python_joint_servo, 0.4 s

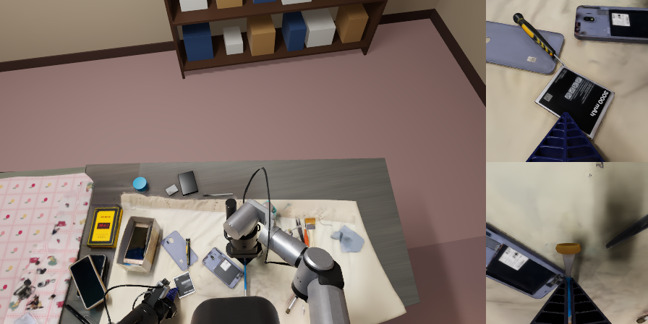R joints -68 -19 57 -58 -69 90 -41, 352 -51 43, -19 3 -98, -2 -100 -2, 5. L joints 18 52 -27 -114 38 15 100, 278 201 15, 61 -46 -64, -60 -80 0, 0. Camera 65 -45 1320, 48 -2 -88, -5 -100 -1
right.servo_j([-1.178, -0.335, 0.992, -1.013, -1.207, 1.568, -0.711])
right.gripper.move(0.005)
left.servo_j([0.314, 0.909, -0.467, -1.989, 0.660, 0.269, 1.746])
left.gripper.move(0.000)

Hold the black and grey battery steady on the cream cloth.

right.servo_j([-1.250, -0.273, 0.967, -1.077, -1.150, 1.520, -0.537])
right.gripper.move(0.000)
